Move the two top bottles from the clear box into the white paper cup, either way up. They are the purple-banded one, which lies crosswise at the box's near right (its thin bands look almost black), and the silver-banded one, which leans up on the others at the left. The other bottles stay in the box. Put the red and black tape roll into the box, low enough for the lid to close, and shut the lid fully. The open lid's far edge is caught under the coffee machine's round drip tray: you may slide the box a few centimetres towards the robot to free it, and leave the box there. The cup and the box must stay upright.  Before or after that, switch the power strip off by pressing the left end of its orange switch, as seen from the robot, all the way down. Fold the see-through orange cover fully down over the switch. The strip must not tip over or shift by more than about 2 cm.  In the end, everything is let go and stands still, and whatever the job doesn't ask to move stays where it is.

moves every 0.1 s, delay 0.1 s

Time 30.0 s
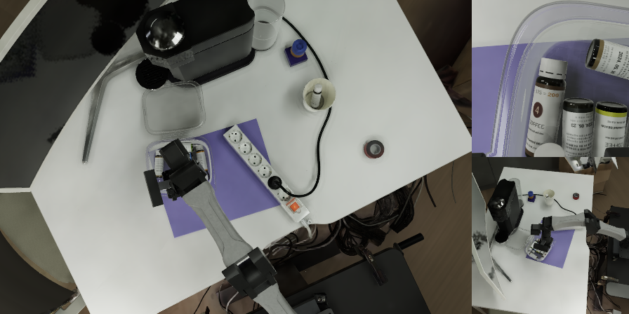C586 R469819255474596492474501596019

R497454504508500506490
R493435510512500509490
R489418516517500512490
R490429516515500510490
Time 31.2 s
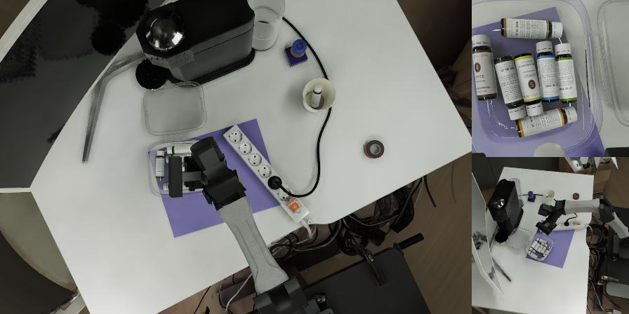C586 R483796265461589522505479598019

R535472512505525511490
R536471513506525511490
R536471514506525511490
R536471513506526510490
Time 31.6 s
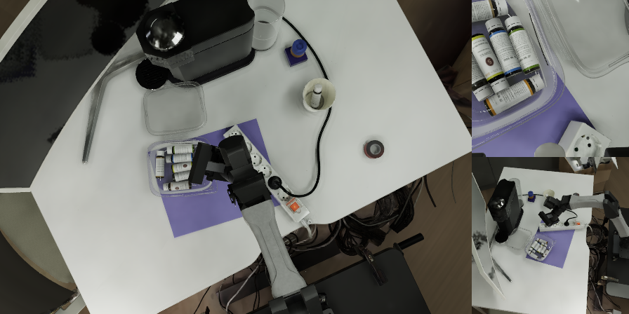C586 R495795269460585535532477592019

R537472513506526510490
R537472513506526510490
R538472514507526510490
R538472514507526510490
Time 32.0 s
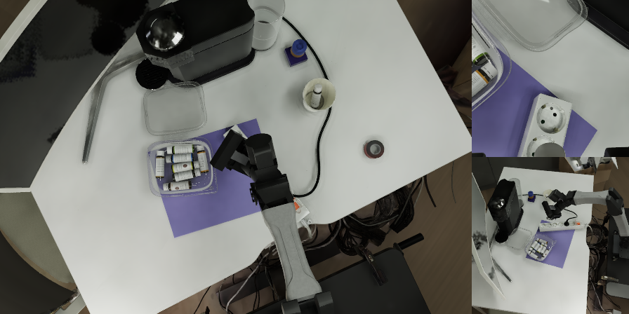C586 R507793274464580547557479579019

R538472513507526509490
R538472513507526509490
R539472514507526510490
R539472514507527510490
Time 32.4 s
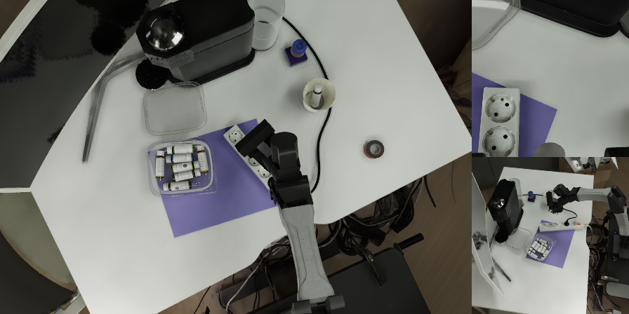C586 R520792278472576559577482561019

R539469518508527510490
R538466521509526509490
R525468516508519507490
R525468517509519507490
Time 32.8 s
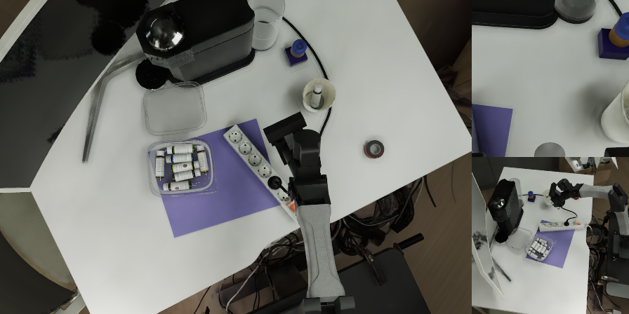C586 R532791282482572567592488538019

R527467520510520507490
R522468518509515505490
R525470517508516505490
R523473518508516505490
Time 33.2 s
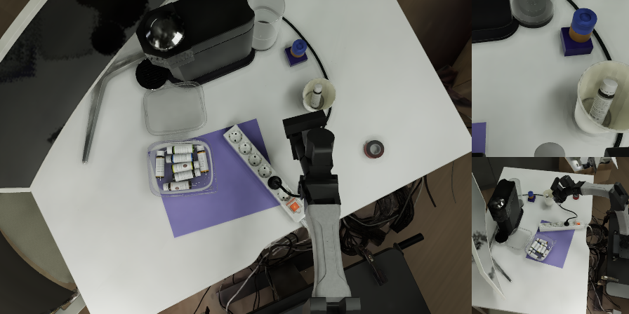C586 R540788285490570571597492521019

R522476518508516505490
R517479516507512504490
R515483514505510503490
R513485514505509503490
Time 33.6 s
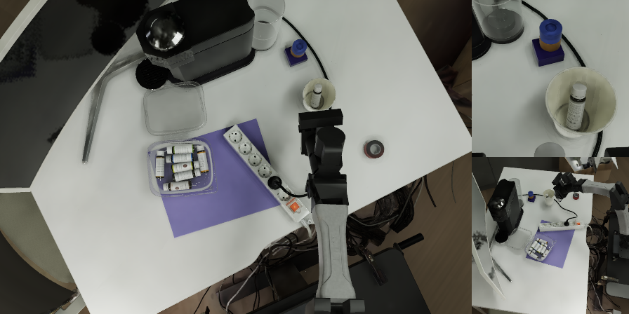C586 R546785287497567574600495508019

R513485513505509502490
R513485512505508502490
R513484513505508502490
R513483514505508502490
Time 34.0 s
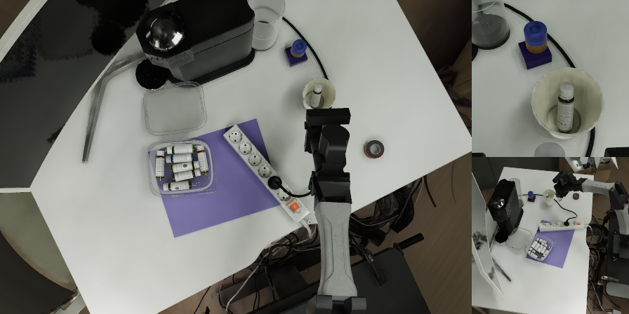C586 R549785288501567574600498501019

R513483513505508502490
R510484511505506501490
R507486509504504500490
R505486509504503500490
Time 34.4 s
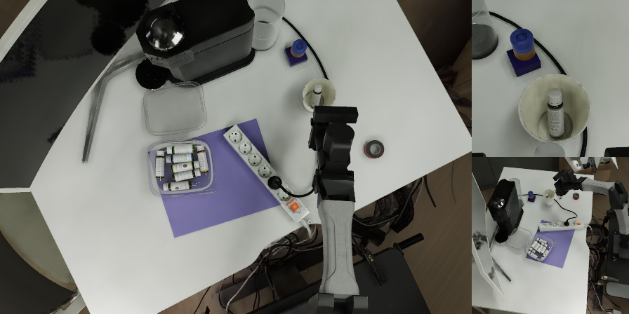C586 R552785290504566575600500494019

R504486509504502500490
R503486509504502500490
R503485509504502500490
R503488506504501500490
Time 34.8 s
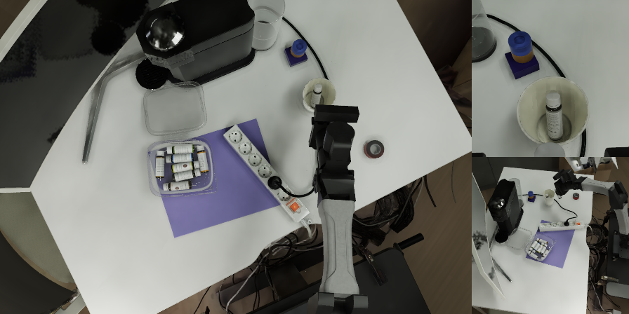C586 R552784291505565576600500494019

R502493503
R501498501
R501498501
R500498501
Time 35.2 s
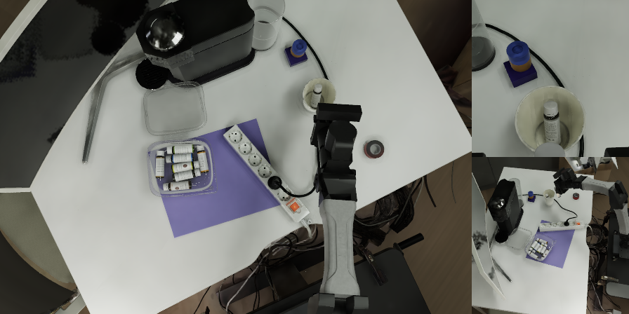C586 R553782292506564577600500493019

R500498500
hold
hold
hold
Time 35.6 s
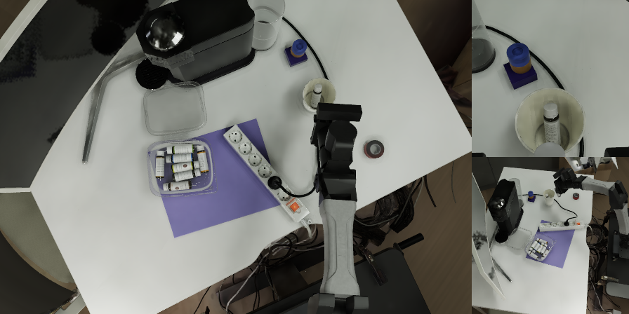C586 R553781292506563577600500493019

R500502509499500500490
R501505519498500500490
R503508533497500500490
R503514538496500500490
R503515533497500500490
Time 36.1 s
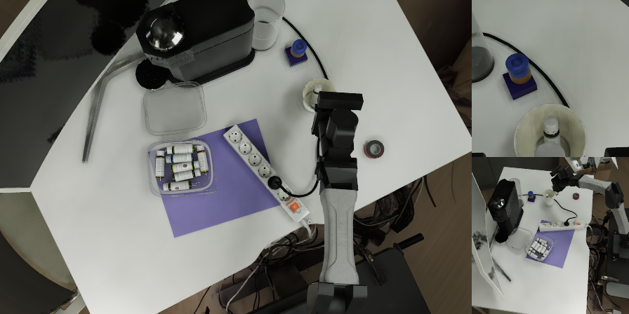C586 R553781300506564577600500493019

R503521529
R503525528498500500490
R502536518496500500490
R501545507495500500490
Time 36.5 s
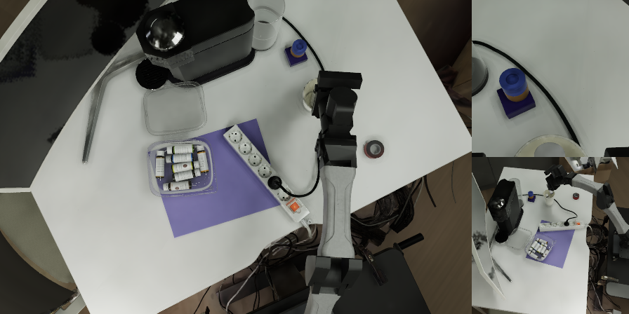C586 R554787310506565576600500492019

R500543500495500500490
R500540497496500500490
R500541494495500500490
R499537492494500500490
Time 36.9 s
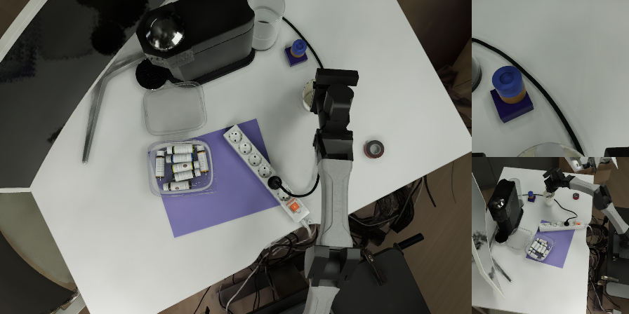C586 R555794313506564577600500492019

R499534492494500500490
R500532493495500500490
R500533493495500500490
R500524495496500500490
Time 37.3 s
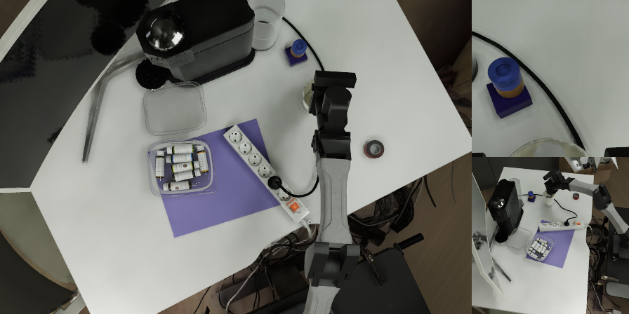C586 R555799313506564576600500492019

R500514499497500500490
R500511499
R500511499
R500510499
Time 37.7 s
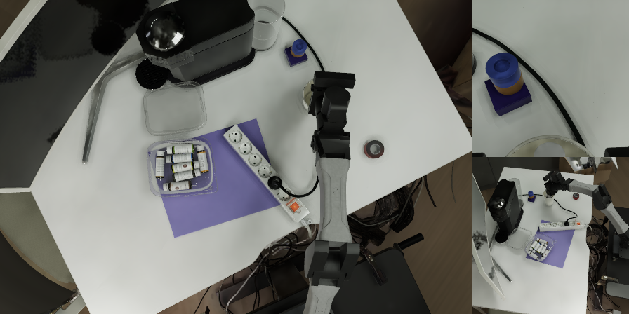C586 R555801313506565576600500492019

R500509499
R500509499
R500509499
R500508499
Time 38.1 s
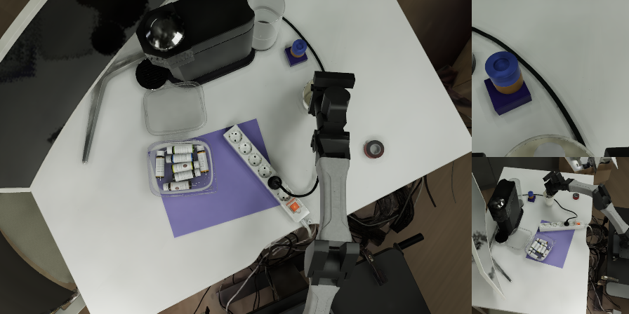C586 R555801313506565576600500492019

R500505499
hold
hold
hold
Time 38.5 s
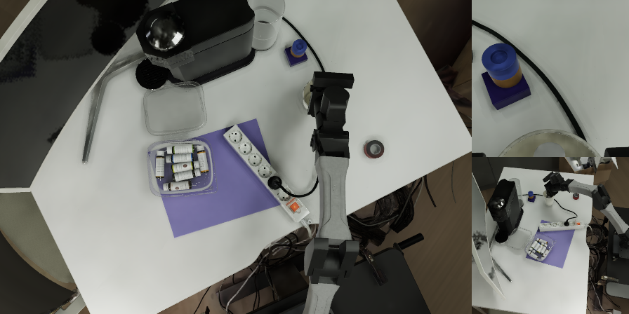C586 R555803312506566575600500492019

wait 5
R500498500501500500515
R500498500501500500515
R500493500502500500514
R500489500
R500481500503500499500
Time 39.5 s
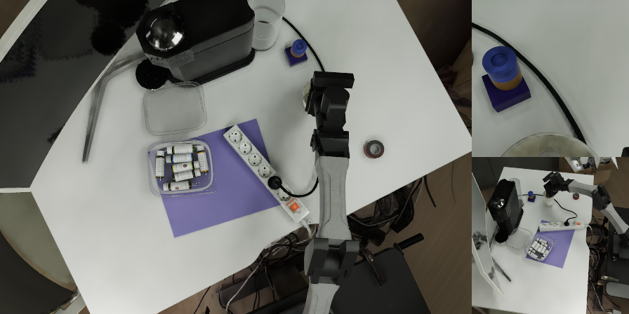C586 R555803313506566575600500492033

R500472500505500499500
R500456500508500499500
R501441499510500499500
R508443486508501500500
R516453473504502501500
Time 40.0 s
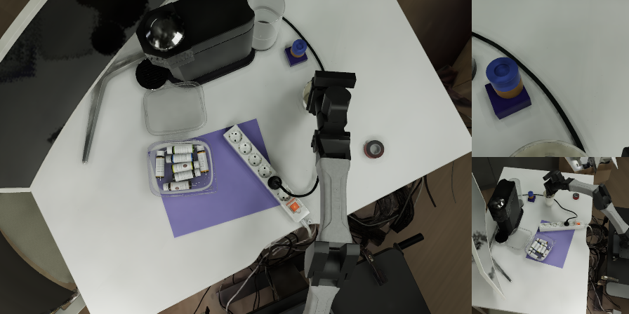C586 R555794313506562578600500492033

R517471470
R520492468497502502500
R518507466494501502500
R517512462493501502500
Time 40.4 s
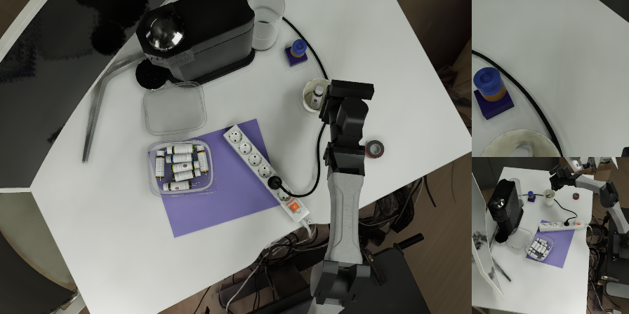C586 R563789305510562578599500487033

R511505471496499501500
R511499472497499501500
R511496470497499502500
R514499464495500502500
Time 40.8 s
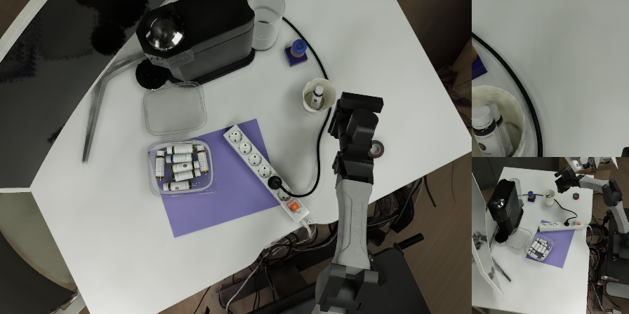C586 R569796295513569571599499483033

R511498470496500502500
R512502469496500502500
R512506467495500502500
R515508463494501503500
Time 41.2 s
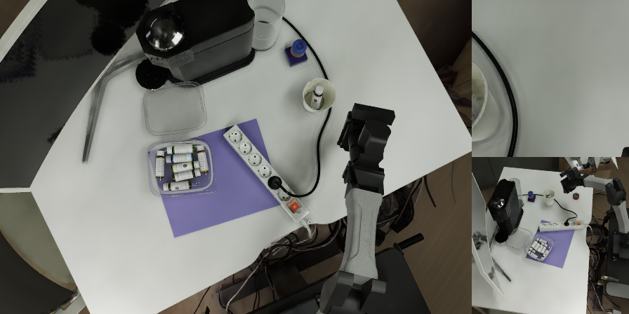C586 R576799285515574566598500479033

R511503470496500502500
R511503469496501502500
R511504468495501502500
R513505465494501503500
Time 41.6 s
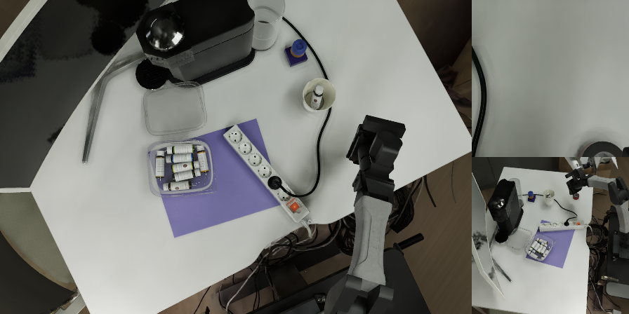C586 R582803277517578560597499474033

R511504470496500502500
R509503473497500502500
R504501477497499502500
R503499479498499502500
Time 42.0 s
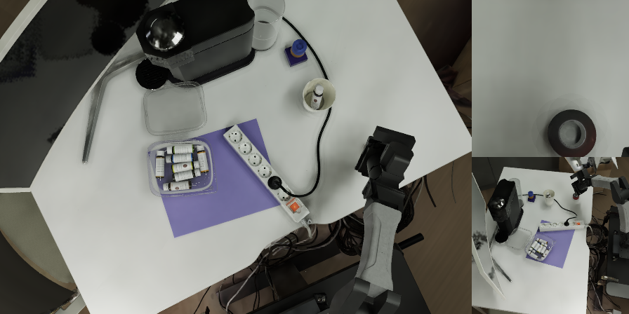C586 R589807268518582554595499470033

R502498481
R500498482499498502500
R499497485499498502500
R497496487
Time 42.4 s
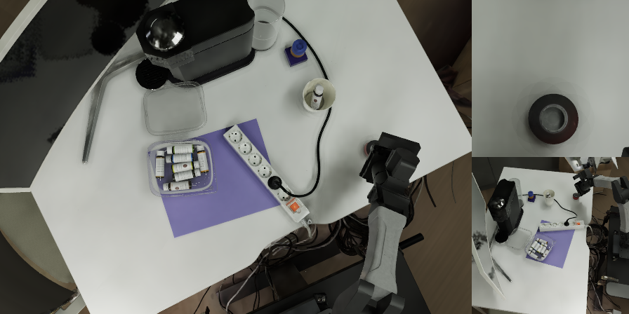C586 R592809264519584551595498469033

R497496487499498502500
R496497487
R497496488499499502500
R496496489
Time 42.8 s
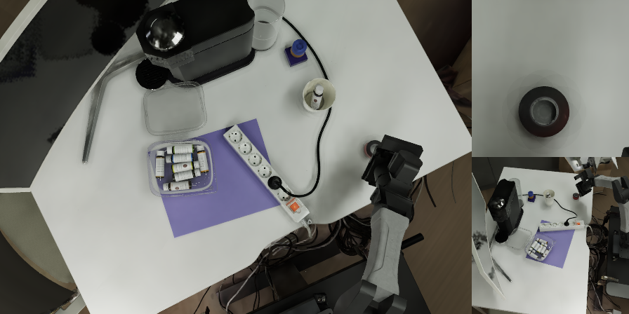C586 R593810261519585549595498468033

R495495491
R494494493
R493495493
R493494493501498501500
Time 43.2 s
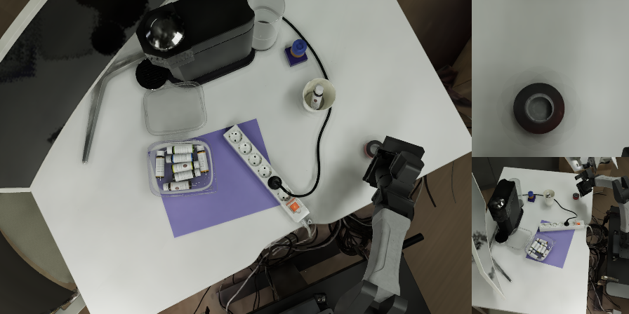C586 R594810260519585549595498467033

R494495496
R496496499
R498499500
hold
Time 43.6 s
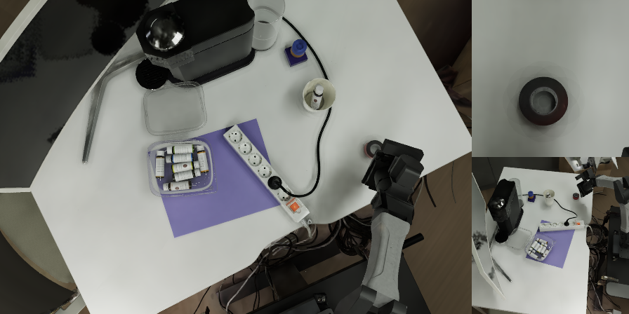C586 R592808259517585550595499469033

hold
hold
hold
hold
R503502515501500500540
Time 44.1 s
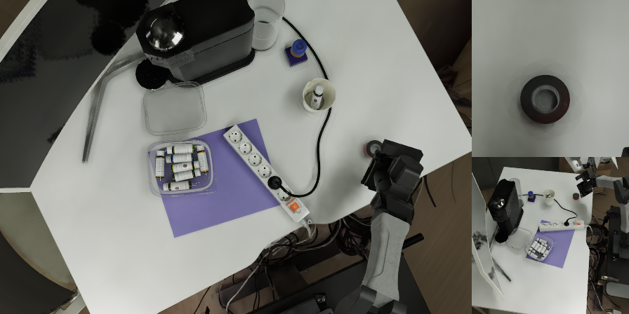C586 R592809259517585550595499469033

R506504529501501499540
R507504533501501499527
R508517534500501500505
R505530533497501501500
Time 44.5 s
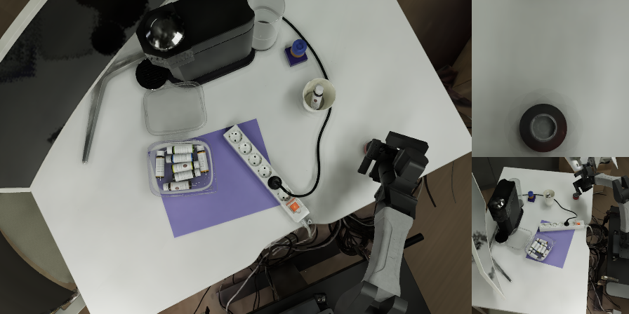C586 R595806266518582553595499469075

R504533528496501501500
R503535523497501501500
R503532519
R503527516
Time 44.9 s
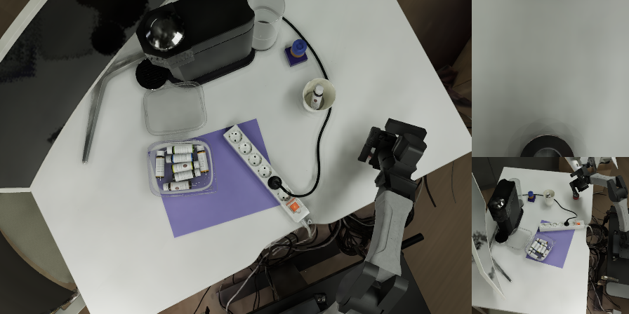C586 R597813274517583553595499470075

R501526514
R499526512499501501500
R498526512
R497526510
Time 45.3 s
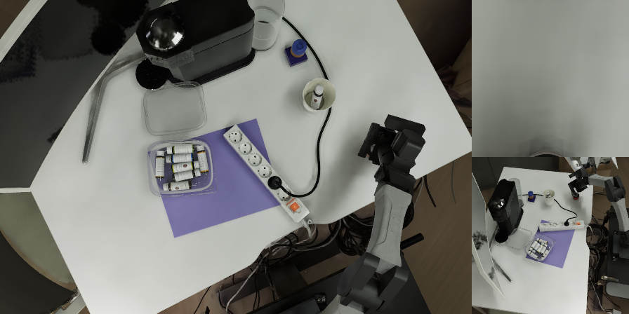C586 R598817276517583553595499470075

R497522509
R499519505498501502500
R500516501498501501500
R501516499497501501500
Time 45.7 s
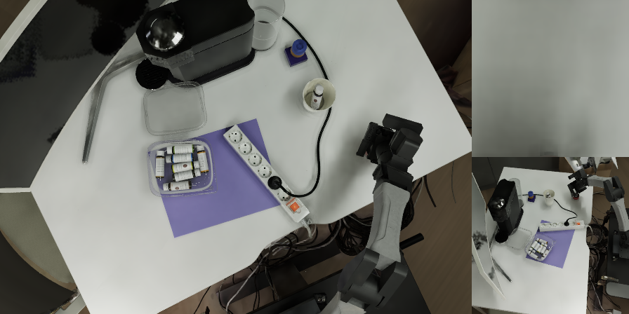C586 R598820277517583553595499470075

R501517496496501501500
R501517496496501501500
R500517497496501501500
R499517497496501502500
R499517497496501502500
R499517497496501501500
R500517498497501501500
R500515498497501501500
R500512499
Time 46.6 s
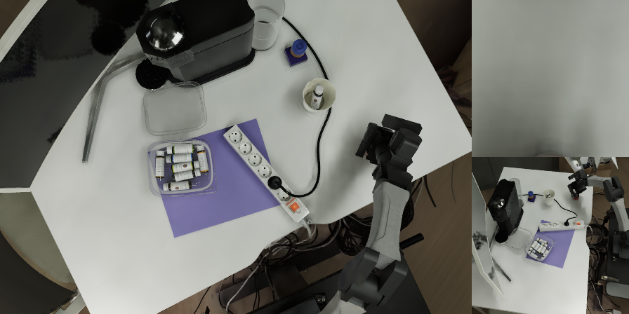C586 R597822276516584551595500470075

R501504501
R502497503
R501495504
R501497502
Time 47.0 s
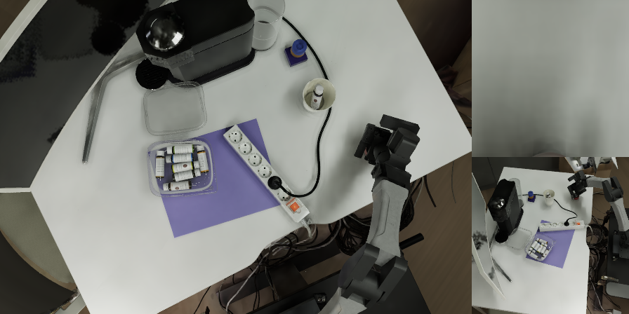C586 R597824276516585550595500470075

hold
hold
hold
R500499500500500500460
R500499500500500500460
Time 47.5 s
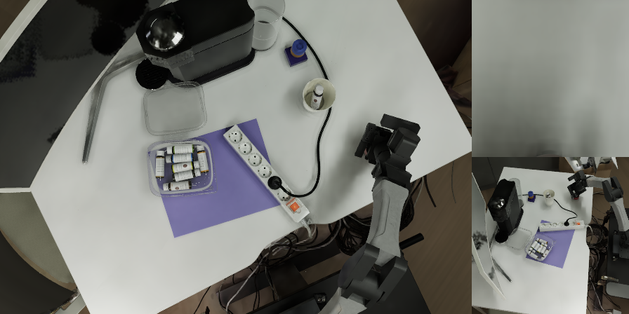C586 R597824276516585550595500470067

R500498500500500500460
R500499500500500500460
R500499501500500500460
R500498501501500500460
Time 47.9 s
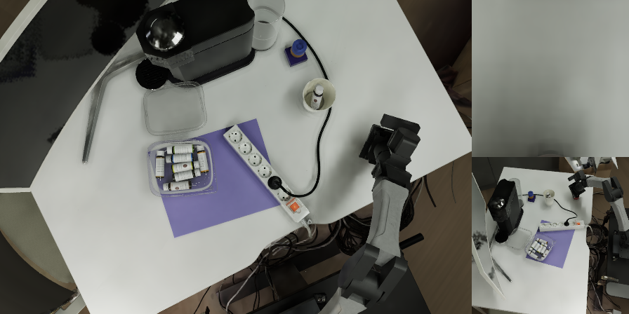C586 R597824276516585550595500470048

R499497498
R498496494
R499481497503500498490
R500466500506500497490
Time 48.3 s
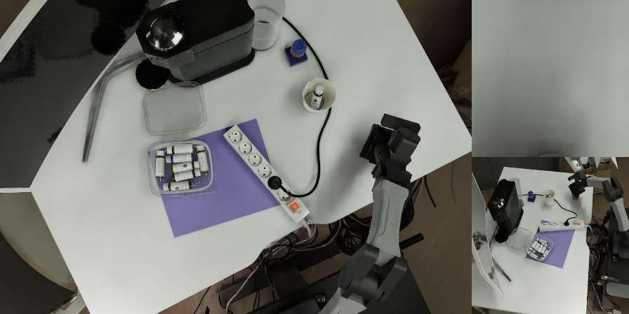C586 R597824276516585550595500470048

R497449505509499496490
R494437509512498495490
R482435503510496495490
R468441495507494496490
